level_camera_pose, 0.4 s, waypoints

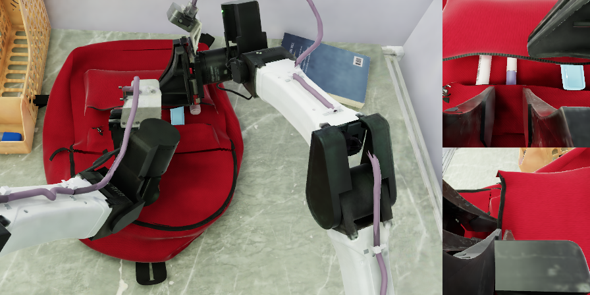R -50 625 463, -97 14 -21, -13 40 90, 4. L -74 679 428, -13 33 94, 99 3 13, 27. Camera 760, 10 86 51, 99 -12 0
R488656366403514479487540590004 L482670357487533594599503513027

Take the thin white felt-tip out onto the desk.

R488656366403514480487540590000 L482672362488533594599502512029
